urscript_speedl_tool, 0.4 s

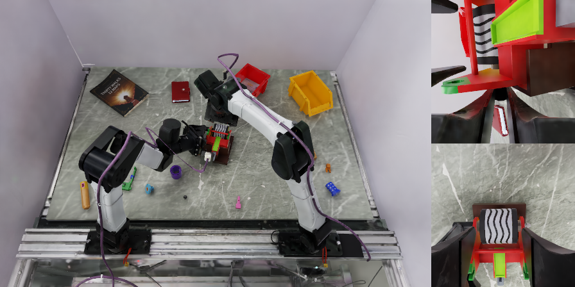R 52 835 605, 13 85 50, 97 0 -24, 61. L -16 886 594, 79 34 52, -16 92 -36, 16. Camera 953, 3 85 52, 100 -3 0

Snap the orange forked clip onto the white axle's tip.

speedl(in_tool([0.012, 0.125, -0.033, 0.01, -0.26, -0.07]), a=5) # right
rq_move(133) # right
speedl(in_tool([-0.002, -0.002, -0.005, 0.01, -0.01, 0.02]), a=5) # left
rq_move(255) # left
